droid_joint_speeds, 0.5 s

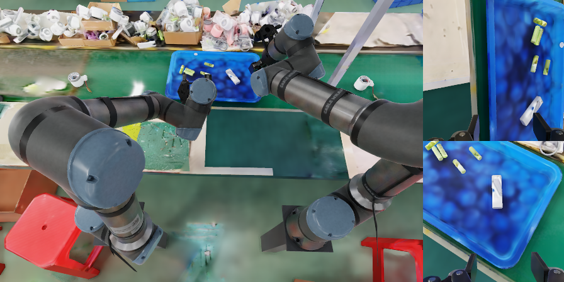R joints -62 -97 -112 -37 91 -2, 588 -182 218, 36 21 -91, 50 -87 0, 62. L joints -117 -102 -123 -10 105 -111, 499 24 165, 61 -2 -79, 79 -3 61, 61. Camera -137 -15 947, 47 2 -88, 3 -100 -1

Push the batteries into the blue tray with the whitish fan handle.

done
